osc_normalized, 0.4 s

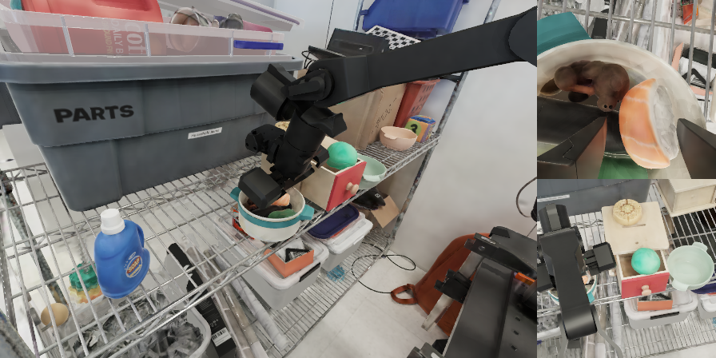R 586 49 59, 36 -8 -93, 11 -99 13, 44. Camera 295 364 343, 61 -61 -51, -66 -74 9

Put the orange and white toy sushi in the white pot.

[-0.016, 0.001, 0.028, 0.000, 0.002, 0.000, -0.02]
